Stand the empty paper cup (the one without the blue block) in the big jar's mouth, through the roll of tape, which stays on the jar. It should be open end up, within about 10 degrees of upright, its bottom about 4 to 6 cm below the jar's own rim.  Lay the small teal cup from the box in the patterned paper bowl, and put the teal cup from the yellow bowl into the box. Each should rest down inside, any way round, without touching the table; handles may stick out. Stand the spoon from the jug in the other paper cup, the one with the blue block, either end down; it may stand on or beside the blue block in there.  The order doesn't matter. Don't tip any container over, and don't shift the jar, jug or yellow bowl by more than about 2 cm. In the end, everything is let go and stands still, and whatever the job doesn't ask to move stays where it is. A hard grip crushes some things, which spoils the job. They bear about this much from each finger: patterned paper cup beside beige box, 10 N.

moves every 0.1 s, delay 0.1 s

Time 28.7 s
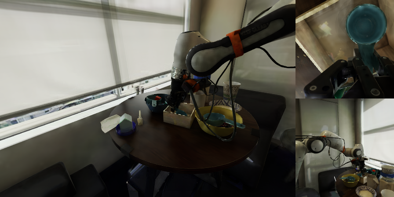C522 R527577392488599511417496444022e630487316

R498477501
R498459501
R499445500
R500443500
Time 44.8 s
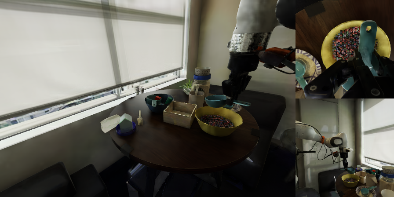C522 R571553354498600506413501451022e661473270

hold
hold
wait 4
R489503509499502499490
R477504518498505499490
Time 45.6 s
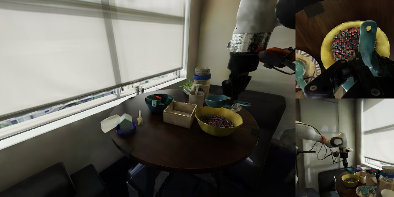C522 R570553354497600506413501451022e661473271

R465504527497508499490
R457504534496510499490
R454504538497511498490
R453505539496511497490
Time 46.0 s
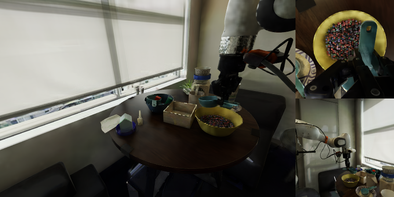C522 R563555358497600502410498456022e656473279

R453504539496511496490
R454503538496511497490
R454503538496512497490
R454504538496512497490
